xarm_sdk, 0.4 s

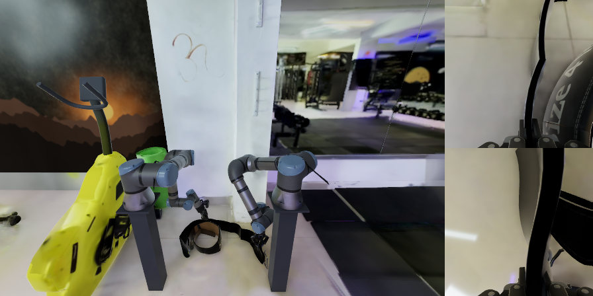R 169 -304 107, -38 4 -93, 15 -98 -11, 18. L 465 98 91, -10 -46 -88, -100 3 9, 9. Camera -740 -78 1212, 94 2 -34, 2 -100 -2
right.set_servo_cartesian([168.7, -304.3, 106.6, -173.2, 21.3, 11.4])
right.set_gripper_position(171)
left.set_servo_cartesian([465.3, 97.8, 90.6, 173.9, -27.5, -88.6])
left.set_gripper_position(90)

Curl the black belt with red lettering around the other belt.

right.set_servo_cartesian([166.0, -275.5, 106.0, -173.3, 21.3, -1.3])
right.set_gripper_position(0)
left.set_servo_cartesian([465.3, 97.6, 90.7, 173.9, -27.5, -88.6])
left.set_gripper_position(1)
